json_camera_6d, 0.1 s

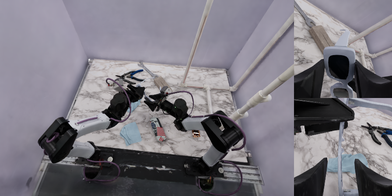R 9 5 880, -82 -52 23, 56 -67 50, 45. L -41 -51 866, 37 -75 54, 66 -20 -72, 45. Camera 923, 2 -54 -84
{"right": {"position": [0.009, 0.005, 0.880], "rotation": [0.109, -0.536, -0.838, 0.556, -0.665, 0.498], "gripper": 0.045}, "left": {"position": [-0.041, -0.051, 0.866], "rotation": [-0.654, -0.626, -0.425, 0.661, -0.200, -0.723], "gripper": 0.045}}

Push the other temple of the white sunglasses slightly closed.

{"right": {"position": [0.009, 0.005, 0.880], "rotation": [0.109, -0.535, -0.838, 0.556, -0.666, 0.498], "gripper": 0.000}, "left": {"position": [-0.041, -0.049, 0.867], "rotation": [-0.651, -0.628, -0.426, 0.665, -0.202, -0.719], "gripper": 0.000}}
